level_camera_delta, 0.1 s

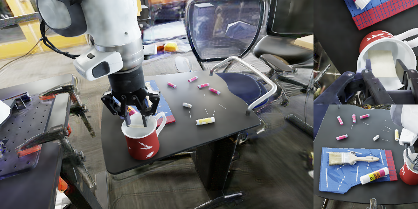R -81 312 333, 0 100 1, 99 0 -11, 41. Camera 414, -5 61 79, 100 9 0

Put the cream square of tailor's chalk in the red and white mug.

R508526499499500501460
